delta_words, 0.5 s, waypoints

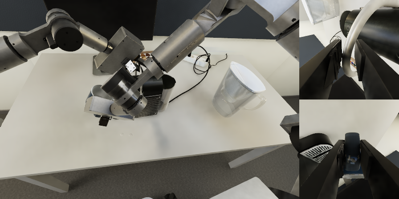R -146 484 319, -49 76 43, -87 -49 -12, 22. L 9 350 448, 65 65 39, -65 74 -16, 20. Base. Head -20 52. Camera 639, 8 77 63, 99 -11 0

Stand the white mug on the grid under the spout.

R left 1 down 3 away 8 tipaway 0 close 22 L right 0 close 2 E501500
